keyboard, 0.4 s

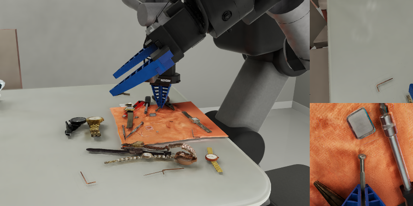R 17 309 925, 0 100 0, -93 0 37, 4. L -55 115 463, -80 59 -7, -9 0 100, 101. Camera 324, 0 31 95, 100 0 0

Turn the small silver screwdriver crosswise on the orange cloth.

R> r20 s1 q8 x4
